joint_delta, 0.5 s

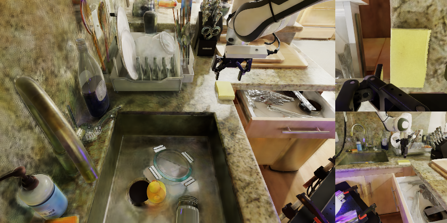R joints 5 29 -4 -102 3 129 36, 652 6 69, -2 -1 -100, 62 79 -2, 89. Camera 260 618 512, 58 -44 -68, -59 -81 2

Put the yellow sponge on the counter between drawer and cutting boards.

R493551505485508575489500
